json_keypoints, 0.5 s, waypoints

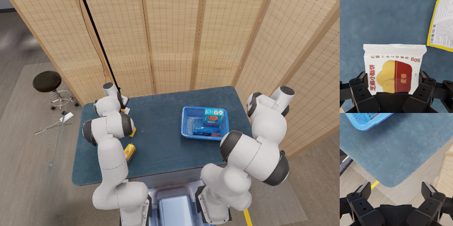R 356 -584 274, 0 0 -100, 75 -67 0, 85. L 663 354 89, 3 -3 -100, -95 31 -4, 72. Camera -151 6 1261, 55 -2 -84, -8 -100 -2
{"right": {"points": [356.1, -583.7, 394.3, 317.3, -549.1, 274.2, 395.2, -618.8, 274.5]}, "left": {"points": [659.5, 357.5, 209.3, 619.6, 368.7, 87.6, 707.0, 340.0, 91.2]}}

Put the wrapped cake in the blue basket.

{"right": {"points": [356.1, -583.8, 394.3, 317.1, -549.2, 274.2, 395.1, -618.7, 274.3]}, "left": {"points": [652.1, 356.9, 236.9, 608.3, 370.8, 116.9, 695.7, 342.0, 117.0]}}
